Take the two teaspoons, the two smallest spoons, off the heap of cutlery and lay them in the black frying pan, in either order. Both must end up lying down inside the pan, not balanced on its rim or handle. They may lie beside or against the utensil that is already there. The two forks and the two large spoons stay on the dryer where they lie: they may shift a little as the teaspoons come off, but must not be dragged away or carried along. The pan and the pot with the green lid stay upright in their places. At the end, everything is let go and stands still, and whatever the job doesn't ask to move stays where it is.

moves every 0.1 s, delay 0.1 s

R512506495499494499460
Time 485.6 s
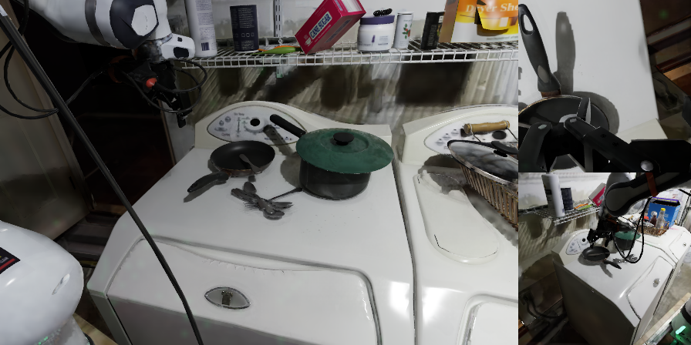C531 R440568428491597521417481552088e422473300

R524511491498488498460
R535516486497482497460
R541519483496480496460
R543520482496478495462
R543519482496478495472
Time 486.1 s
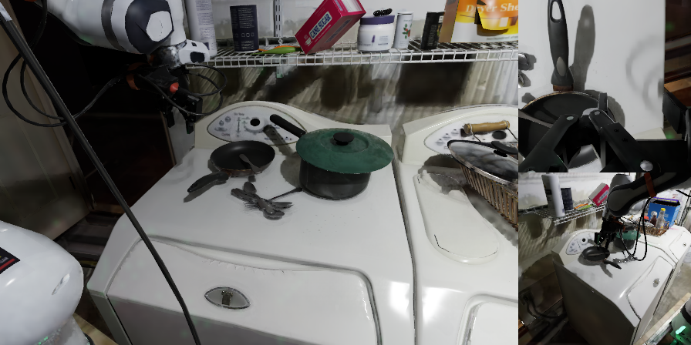C531 R449572425490598518409484539052e424473302

R542519481496477495481
R542518481496477495490
R542518481496477495500
R542518482496478495500
R543518482496478495500
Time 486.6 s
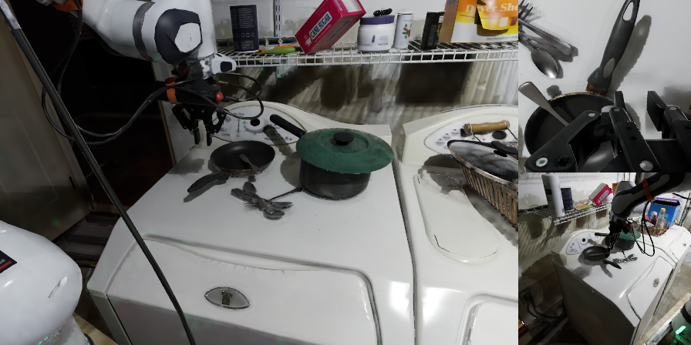C531 R463579419492599512402490514028e428474306

R543517483496477495500
R544517484496477495500
R544516485496477495500
R545516486496477495500
R545516487497477495500
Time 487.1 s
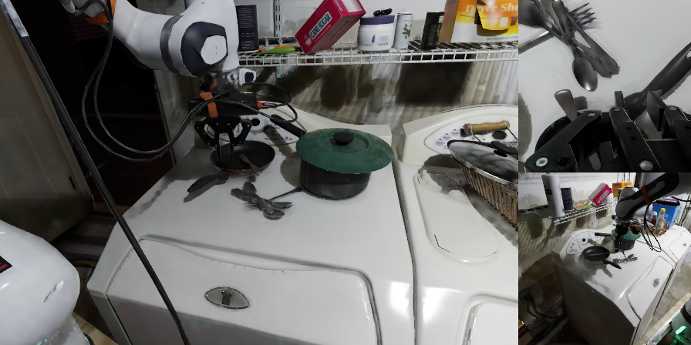C531 R477586412494600506401495488028e431474309

R544519489497478495500
R543522491497478495500
R538526494498482495500
R531527498499486496500
R525525500500490497500
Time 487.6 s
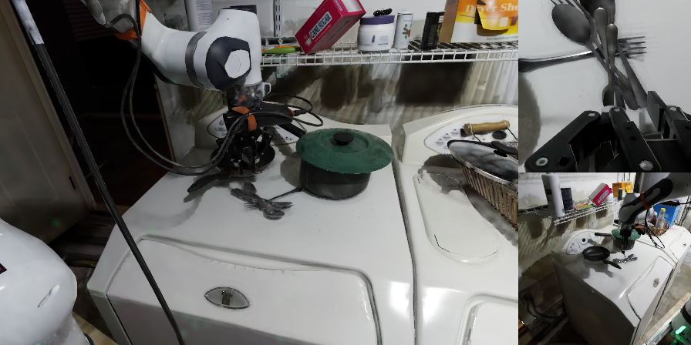C531 R489595406498600500407498464028e435475314

R519517502500494497500
R516514502501496498500
R514511502501497498500
R513510502501498498500
R512510502501498498500
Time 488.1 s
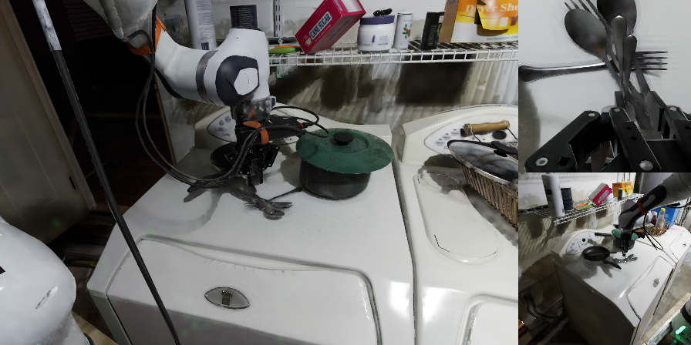C531 R493602405498600499409498459028e438477319

R511510502501498498500
R511510502502498498500
R511510502502498498500
R511509501
R509506501
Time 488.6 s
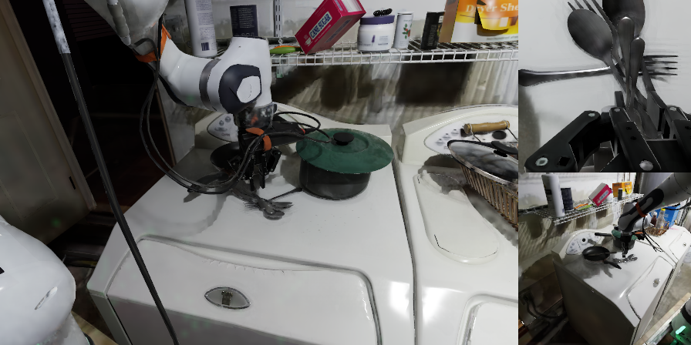C531 R494606405499600499409498458028e440478321

R508503501
R507501501
R507500501
R507499501
R506500500
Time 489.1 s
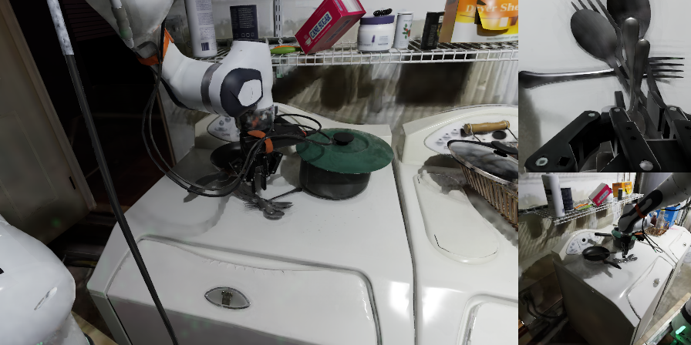C531 R495607406499600499409499458028e440478322

R504500499
hold
hold
hold
hold
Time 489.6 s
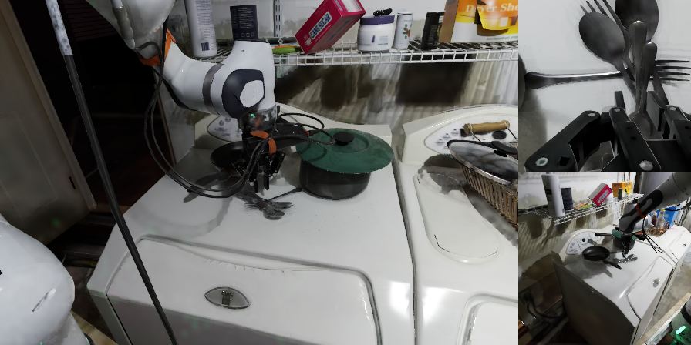C531 R496607405500600500410500457028e440478322

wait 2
R497500494500502500500
R496500489
R495499488
R496501490
R498502493
R498504495
R499505496
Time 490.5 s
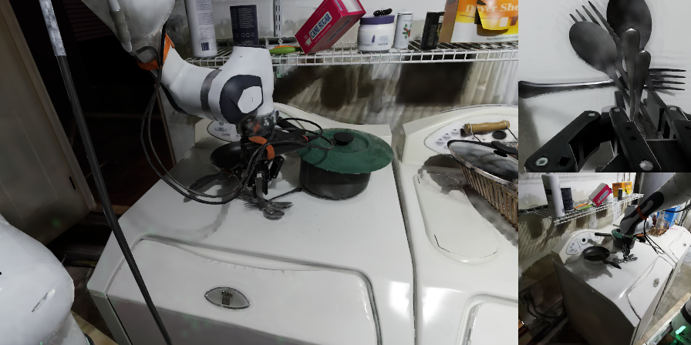C531 R495609403500600500409500458028e440478321

R499506497
R500508498
R501507499
R501505500
R501503500
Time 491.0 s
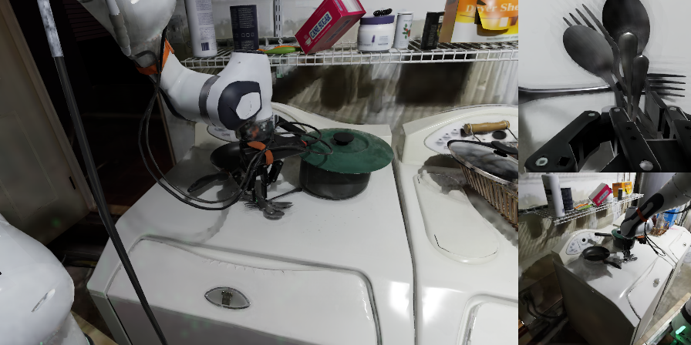C531 R495611402500600500409500458028e441478322

hold
hold
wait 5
R500500501500502500472
R500500501500502500472
R500500501500501500475
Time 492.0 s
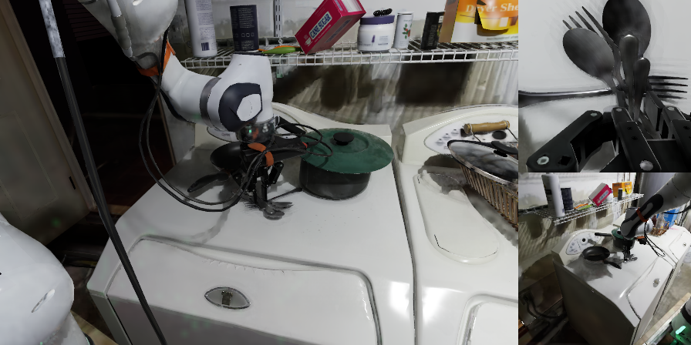C531 R495612402500600500409500459021e441478322

R500500501500500500484
R500500501500500500492
R500499501500500500492
R500492501500500500492
R500485501
R494474502
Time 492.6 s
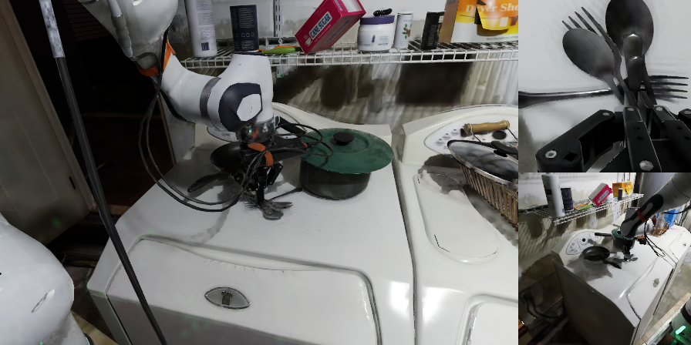C531 R495612402500600501409500459009e441478321

R487463501
R485452499
R486446497
R490457495
R493471494
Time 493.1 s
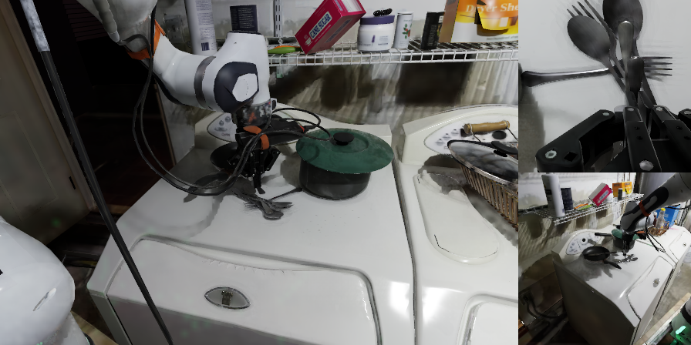C531 R494601404500600502408501460009e438476317

R495485493
R495493494497499500492
R495496494496499500492
R496496494497499500492
R496495496
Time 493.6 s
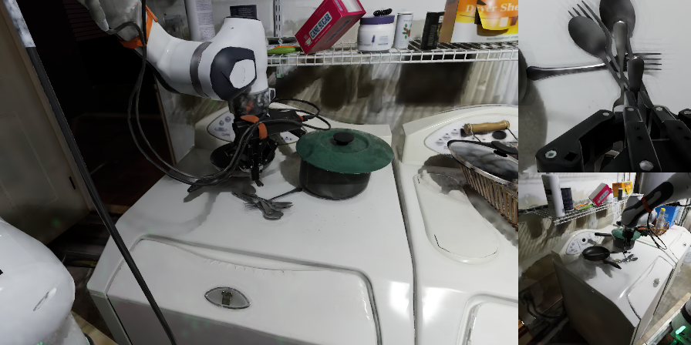C531 R493597403500600502408501460009e436475313

R498494498
R499495499
R499496500
hold
hold
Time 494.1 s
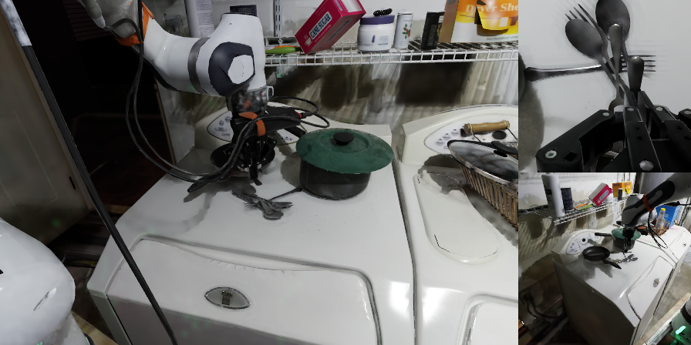C531 R492595402500600500409500459009e435475313

hold
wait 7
R500499514501501499492
R500497527503501497492
R500497541504501496492
R501499549505501495492
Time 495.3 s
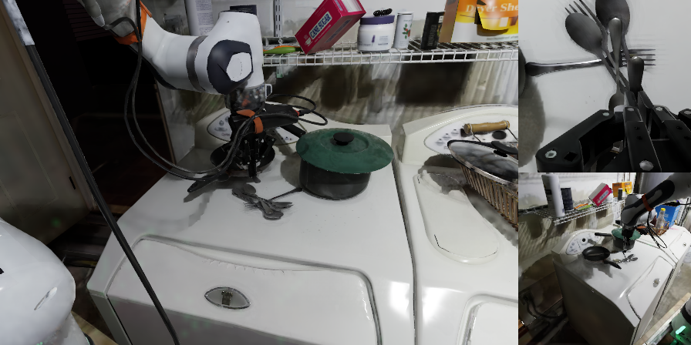C531 R491594405501600501408502460009e435475313

R503502553506501494492
R505504554507502494492
R505505554507502494492
R505505554507502495492
R505504554506502495492
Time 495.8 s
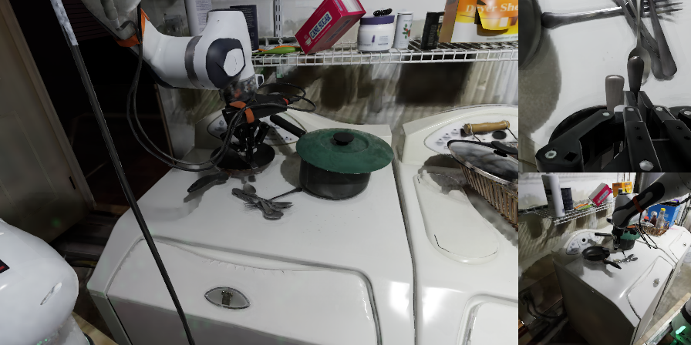C531 R490593422508599508408510462009e437477321

R505504554506502494492
R506505555507502494492
R506508555507502494492
R507515552506501496492
R508521548504500498492
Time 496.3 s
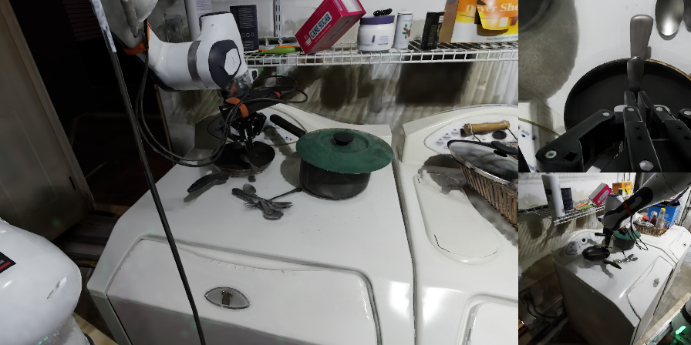C531 R490594438514598513408518465009e439481330

R508520537
R510523529
R510524523
R509523520
R508520517
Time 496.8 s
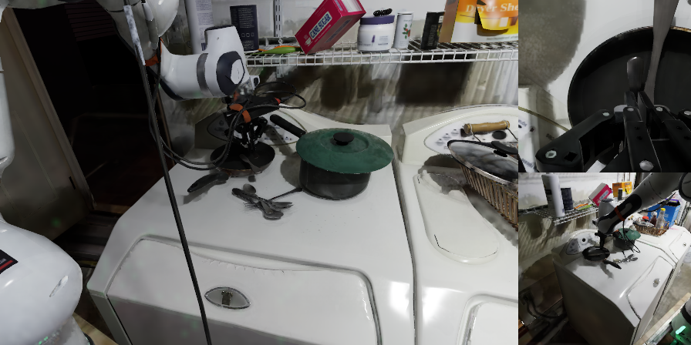C531 R491601448515598514408519465009e442486339

R508518515
R508515512
R508513511
R508512510
R508512509
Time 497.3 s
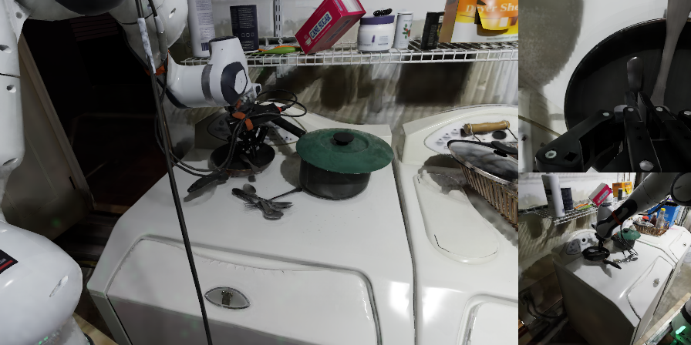C531 R491606450514598514408519465009e444489343

R508512509
R508510508
R508508507
R508505507
R508503506
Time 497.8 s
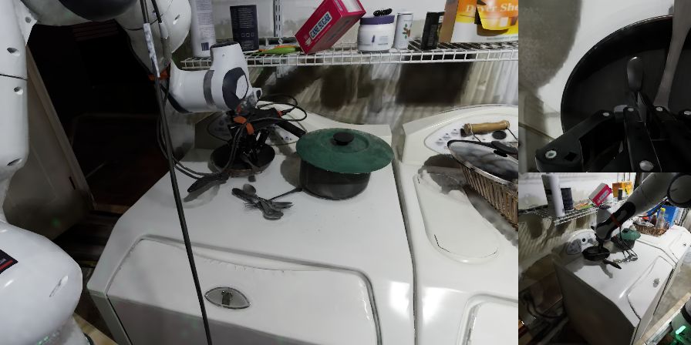C531 R492609451514598514408519465009e445490345

R508502506
R508502506
R507502504
R505502503
R503502501
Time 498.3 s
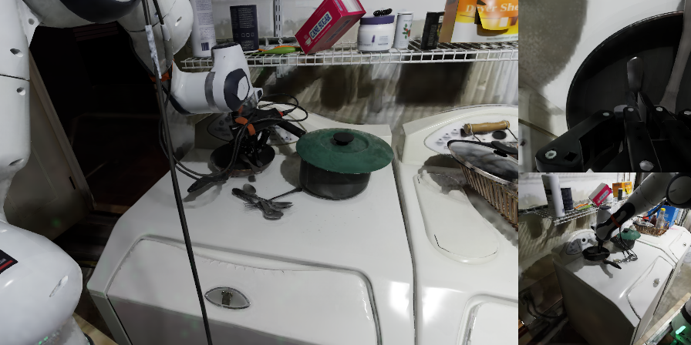C531 R493610452515598516408520465009e445491345

hold
hold
hold
hold
R499499500500500500514
R499498499500500500509
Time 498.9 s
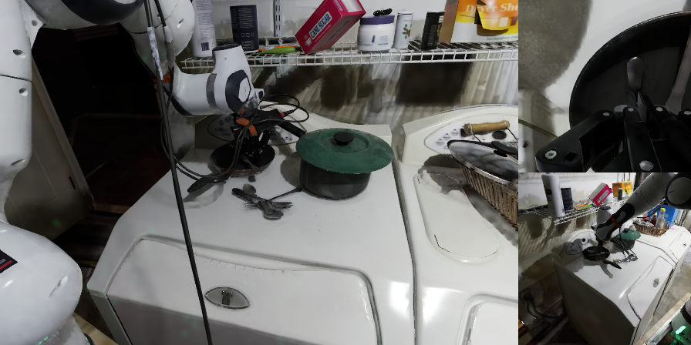C531 R494610453516597516408520466009e446491346

R497484497500500500509
R494470494
R492458487
R490451478
R489457463495499503500
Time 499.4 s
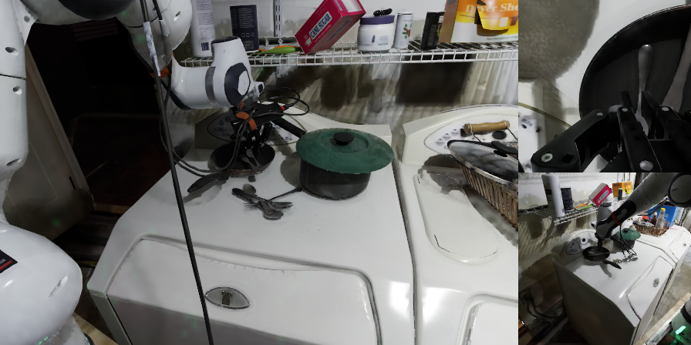C531 R494604454517597518409522466017e445489343

R489468450494498504500
R490482440493497506500
R491492436493496507500
R491498434493496508500
R491499434493496508500
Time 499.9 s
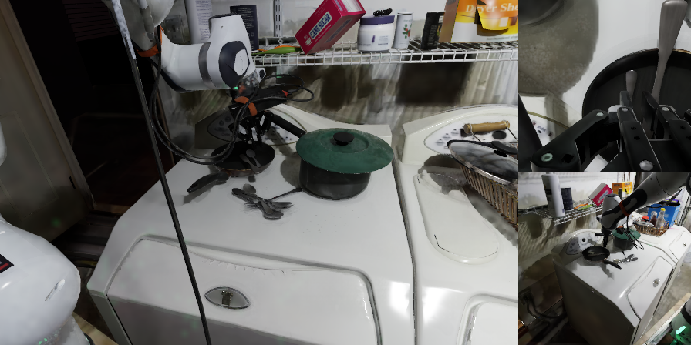C531 R495594440515598513408518465017e442482333

R490498435494496508500
R490497436494495508500
R490496436494495508500
R490496437494495508500
R489496452496496506500
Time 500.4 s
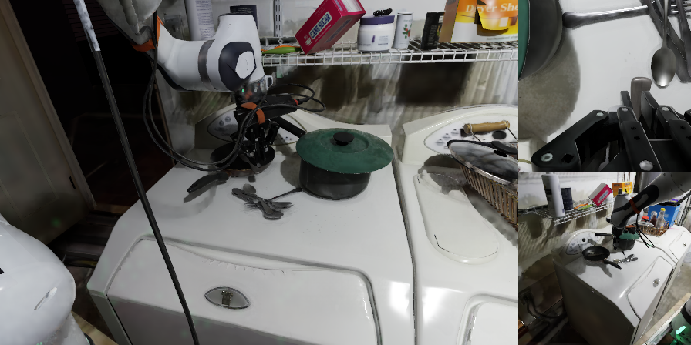C531 R497595421509599506408510462017e440478324

R488502457497496506500
R487507462497496506500
R488511463497496507500
R489508471498497506500
R489509478499498506500
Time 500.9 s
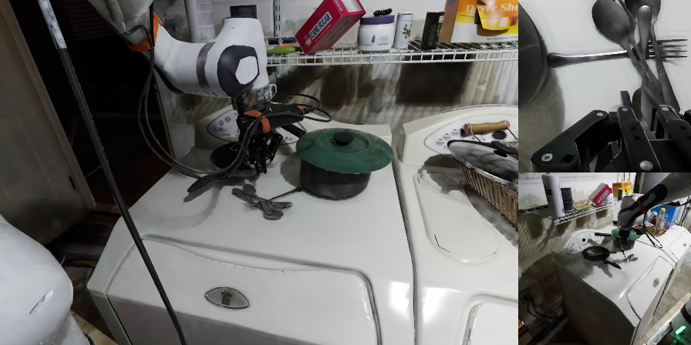C531 R497597409505600501409505459017e438477318

R489509485499498505500
R489510488500498504500
R490511490500497504500
R491511492500497504500
R493512493501498503500
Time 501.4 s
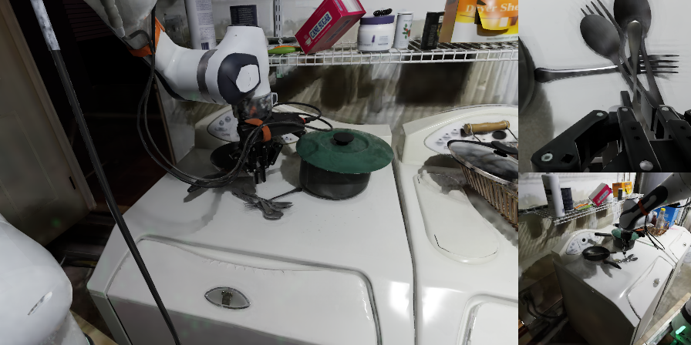C531 R496600405503600499409502459017e438477318

R494513495501498503500
R495514495501498503500
R495511496501498503500
R495508496502498503500
R495505497502498503500
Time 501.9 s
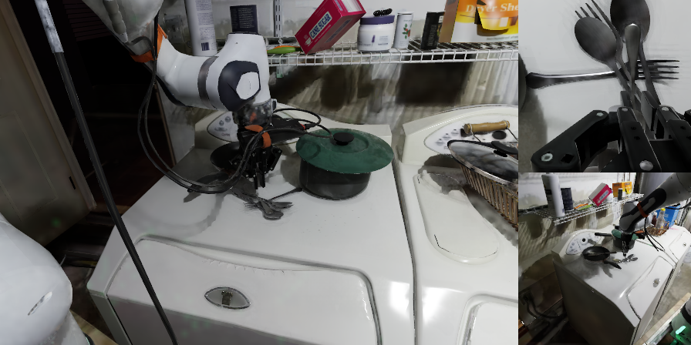C531 R496604404502600498409502459017e439477319

R495503497502498503500
R495503497502498503500
R495503497502498503500
R496502496
R497501497
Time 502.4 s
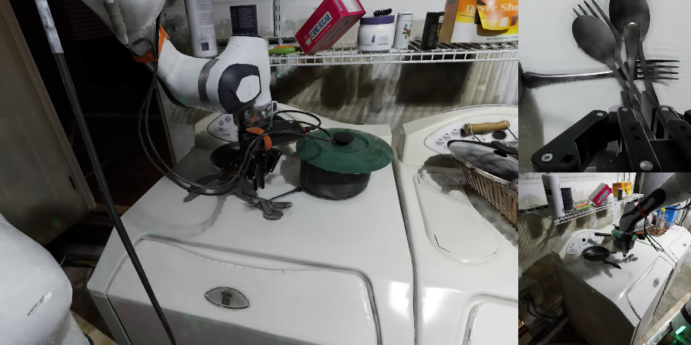C531 R495605404501600500409500458017e439477320

R498499498
R498498499
R499497499
R499497499
R499498499
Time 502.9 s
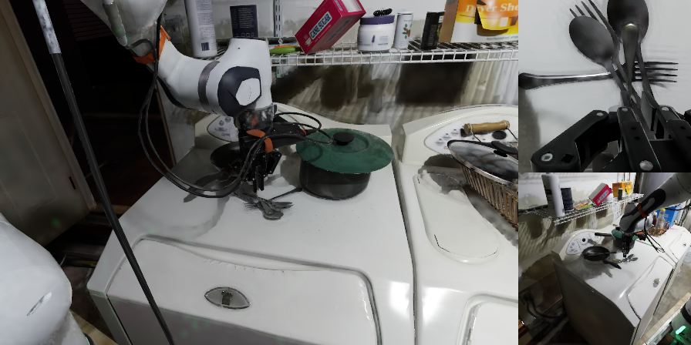C531 R495605404500600500410500457017e439477319

R499498499
hold
hold
hold
hold
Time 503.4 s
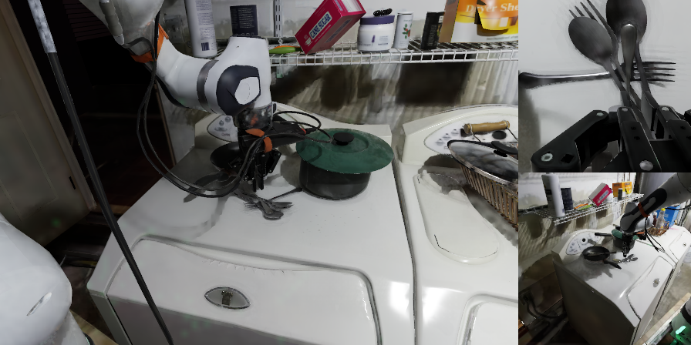C531 R494605403500600501410500457017e439477319

hold
R501505501499499500500
R502510502499497500500
R502514502499497500500
R503517503
R503518503
R503517504
R503516504
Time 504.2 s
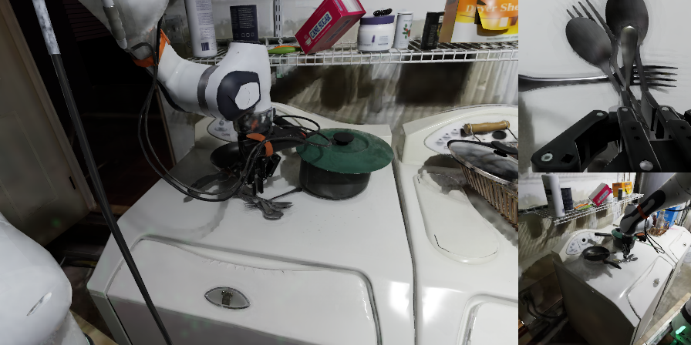C531 R494608403499600500411499455017e440477320

R503516504
R503513504
R503511504
R503508504
R503506504
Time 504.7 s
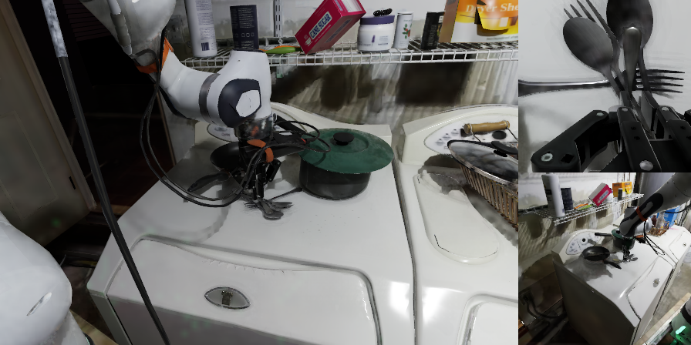C531 R494611403499600500411499455017e441478322

R503505504
R503505504
R503505504
R502504503
R502502503
R502500502
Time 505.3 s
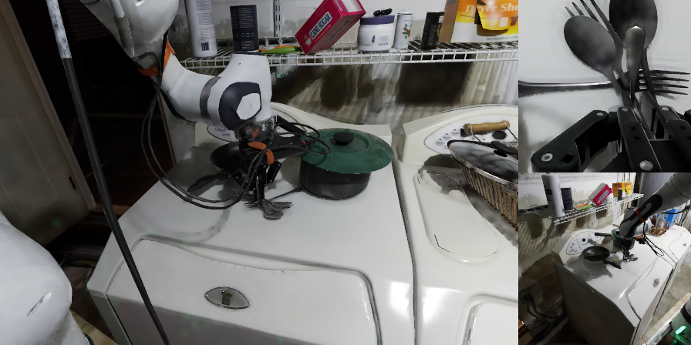C531 R494612403500600500411500455017e441479323

R501500502
hold
hold
hold
hold
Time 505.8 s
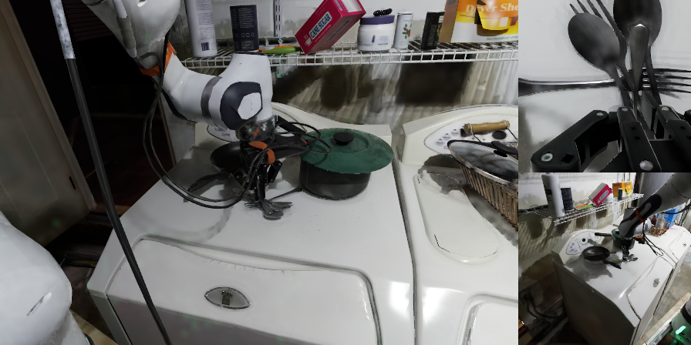C531 R495612404500600500411500455017e442479323

hold
hold
R499500499500500500483
R499500499500500500483
R499500499500500500486
R499500499500500500495
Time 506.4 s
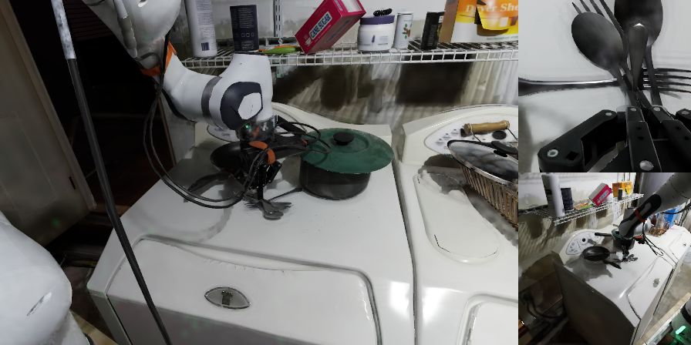C531 R495612404500600500411500455004e442479323

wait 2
R499492499
R499485499
R495473496
R491462494
R491451494
R493445495
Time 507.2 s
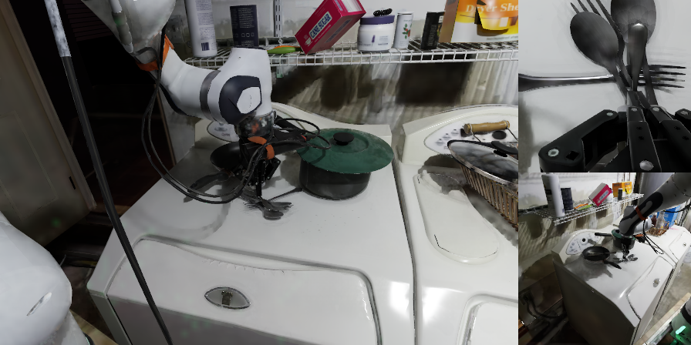C531 R494608404499600500411499454003e440478321

R496456495
R497471496
R498485496
R499493496
R499496497
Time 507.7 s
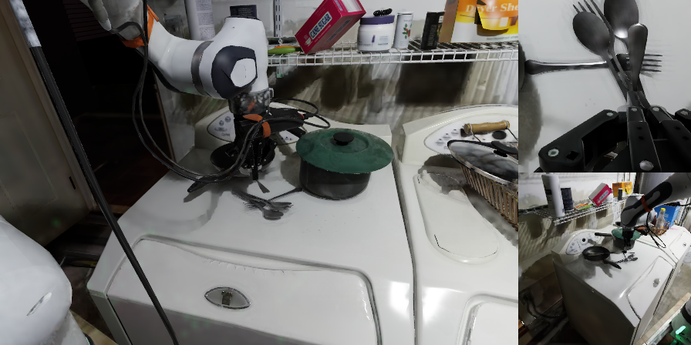C531 R493597404499600501411500454003e436475314

R499496497
R499495497
R500495498
R500496498
R500497499
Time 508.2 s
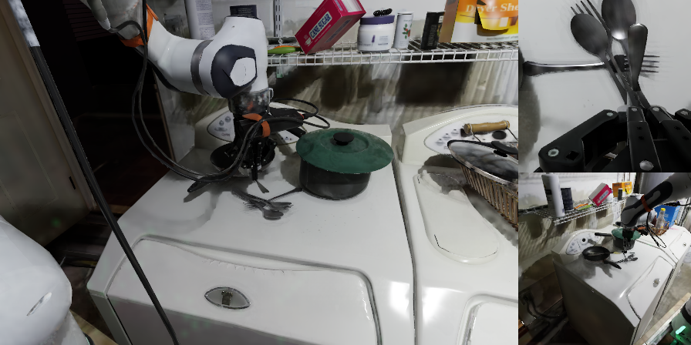C531 R493596403499600500411499454003e436475314

hold
hold
hold
hold
hold
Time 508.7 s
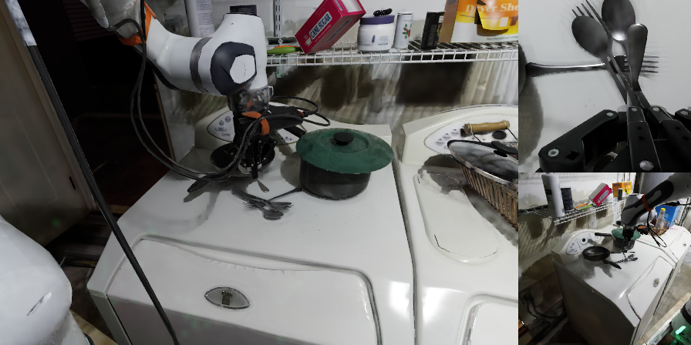C531 R493595403500600500411500455003e435475314

hold
R494499513
R489496526500501500497
R485495539500502500497
R485496548
R487500552499503500497
R489503553499503501497
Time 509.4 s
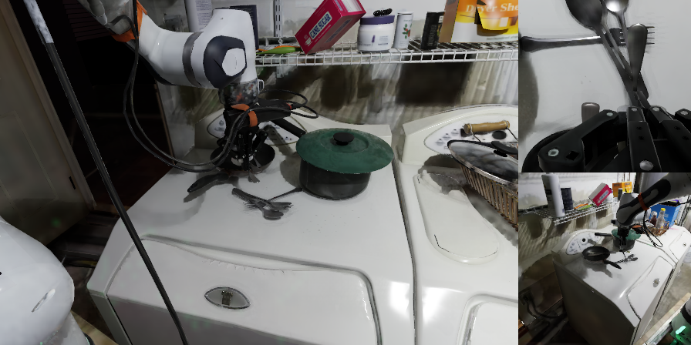C531 R487593411501600501410501456004e435476316

R491506554499503501497
R491506554499503501497
R491506554499503501497
R490505554499503501497
R489506555499503500497
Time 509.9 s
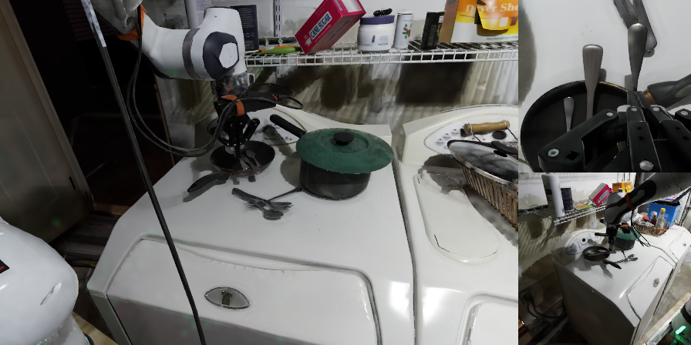C531 R481593428500600501409501459004e438479326

R489506555499503500497
R489513554499503500497
R490519552499503501497
R494531543499503501497
R498541535
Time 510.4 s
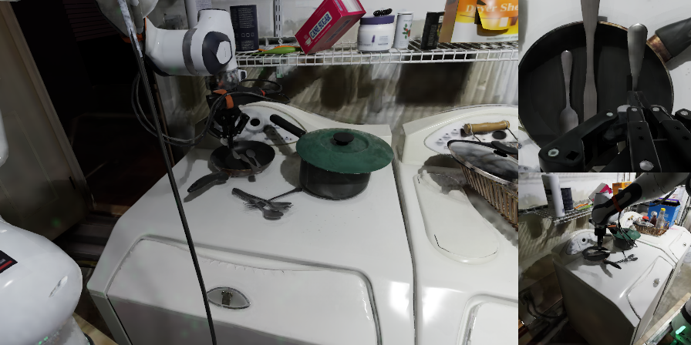C531 R475595444501600501407501463004e440484337

R502542524
R504538519
R505529516
R505520514
R505513513
